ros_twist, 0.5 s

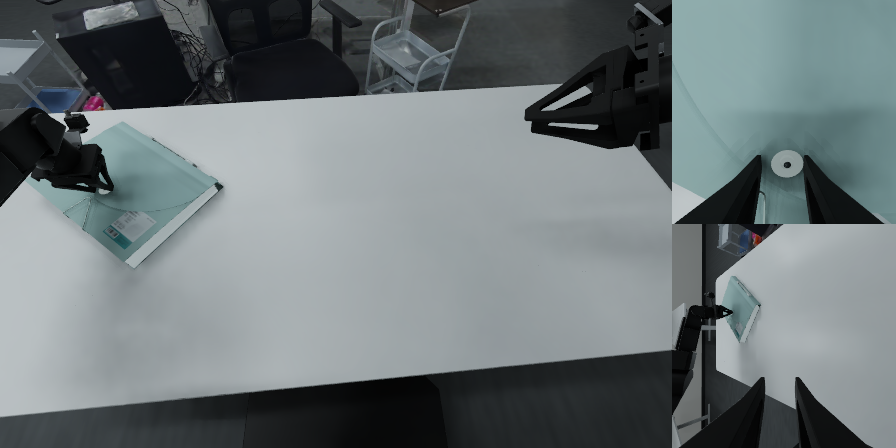R 486 -203 318, 37 68 -64, 5 -70 -71, 23. L 599 514 52, 10 1 -99, 12 -99 0, 32. Base. Camera 217 26 547, 50 0 -86, 0 -100 0

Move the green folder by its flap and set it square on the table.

right_twist: {linear: {x: 0.000, y: 0.000, z: 0.000}, angular: {x: 0.00, y: 0.00, z: 0.00}}
right_gripper: {position: 0.024}
left_twist: {linear: {x: -0.001, y: -0.001, z: 0.001}, angular: {x: 0.00, y: 0.00, z: -0.01}}
left_gripper: {position: 0.014}
cmd_vel: {linear: {x: 0.000, y: 0.000}, angular: {z: 0.000}}
